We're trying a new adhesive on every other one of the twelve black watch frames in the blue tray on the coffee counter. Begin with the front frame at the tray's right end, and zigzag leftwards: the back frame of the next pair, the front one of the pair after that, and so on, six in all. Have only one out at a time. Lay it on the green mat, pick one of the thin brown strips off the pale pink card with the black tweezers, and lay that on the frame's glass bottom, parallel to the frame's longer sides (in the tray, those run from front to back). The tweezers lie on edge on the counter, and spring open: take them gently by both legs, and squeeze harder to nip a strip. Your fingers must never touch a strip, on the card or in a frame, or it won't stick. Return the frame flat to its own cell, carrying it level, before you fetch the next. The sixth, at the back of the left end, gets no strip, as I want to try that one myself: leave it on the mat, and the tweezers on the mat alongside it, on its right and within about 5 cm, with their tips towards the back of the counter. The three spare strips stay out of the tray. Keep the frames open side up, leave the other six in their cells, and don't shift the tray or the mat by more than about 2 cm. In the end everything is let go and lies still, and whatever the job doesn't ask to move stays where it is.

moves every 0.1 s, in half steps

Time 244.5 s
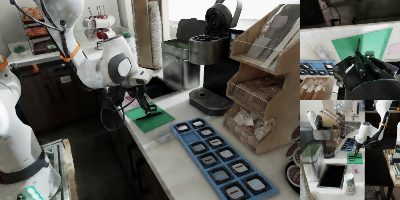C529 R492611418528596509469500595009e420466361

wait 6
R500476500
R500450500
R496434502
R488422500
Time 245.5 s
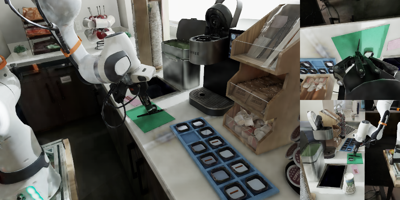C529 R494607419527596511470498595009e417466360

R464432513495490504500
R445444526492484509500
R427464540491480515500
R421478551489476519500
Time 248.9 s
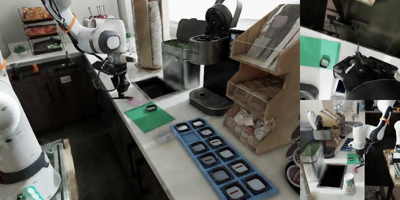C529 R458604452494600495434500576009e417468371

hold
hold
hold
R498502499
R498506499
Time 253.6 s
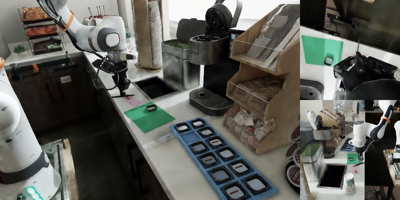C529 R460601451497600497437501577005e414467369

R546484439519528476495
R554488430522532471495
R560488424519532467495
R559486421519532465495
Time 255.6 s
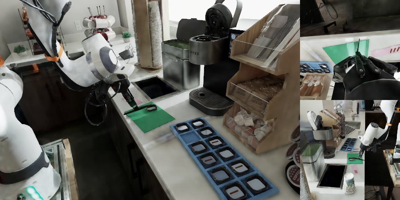C529 R478608427535593511469501595005e411465361

R515498514
R515496514
R513496510
R508498507
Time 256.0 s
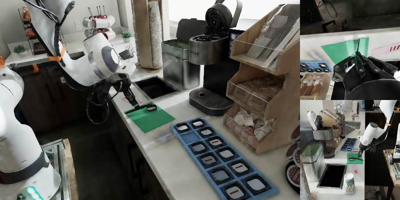C529 R480607429535593511469500595005e412465361

R503500502
hold
hold
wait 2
R500502500
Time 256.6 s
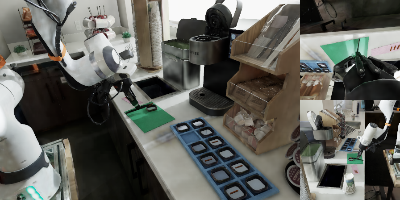C529 R480607429535593512469500595005e413465361

R500506500
R500508500
R500510500
R502510501
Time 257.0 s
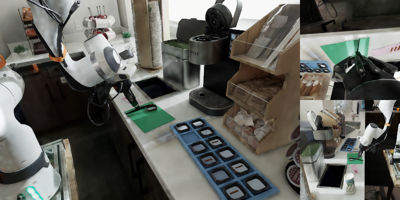C529 R480608429535593512468500595005e414465362

R501510503
R501506503
R501504503
hold
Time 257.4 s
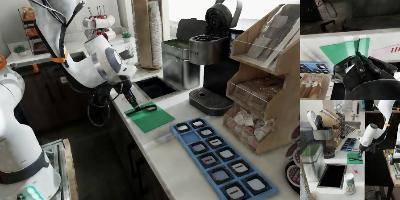C529 R480609429535593512468500595005e415466362

hold
R502500501500502500514
hold
hold
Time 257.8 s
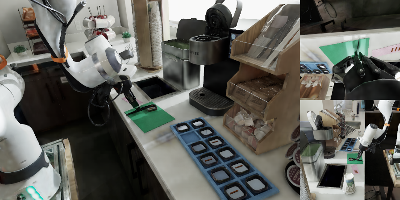C529 R480609429535593512469500595014e416466362

R501500498500502500494
R499500497500502500488
R499500497500500500490
hold
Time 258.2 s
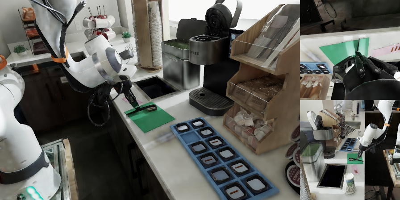C529 R480609429535593512469499595007e416466362

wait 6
R499490497
R498480499
R502474497
R501466494
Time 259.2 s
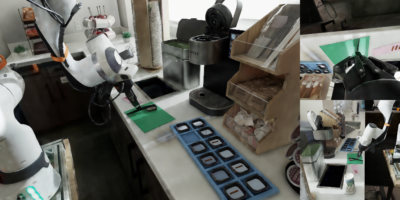C529 R481608429534593512470499595007e415465362

R511468481498496503500
R521472468496492507500
R532482454495490509500
R535492449494488510500
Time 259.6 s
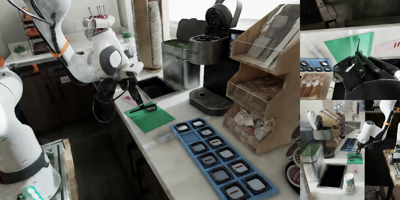C529 R486605425530595511467499594007e412465360

R531498451494488510500
R517500468495492509500
R508506475495492509500
R504512481495494509500
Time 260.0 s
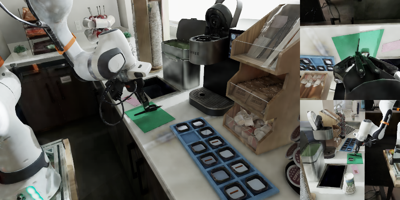C529 R490605420528595512464499593007e413465359

R504516481495494509500
R505516484495496509500
R502518489496496507500
R500520496496498507500
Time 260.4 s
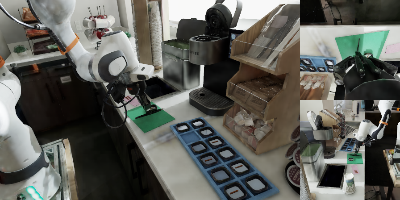C529 R491607417525596511462500593007e415465359

R500520500499498506500
R501520503
R502518504
R504512505
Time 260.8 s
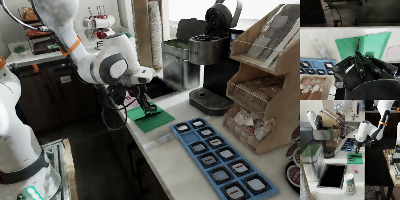C529 R491610416524597510462500593007e417466360

R506506506
R506504506
R506502506
R506502506
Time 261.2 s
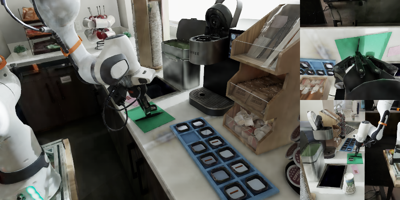C529 R491610416523597510462499593008e418466360

R503502507
R501502505
R500500504
hold
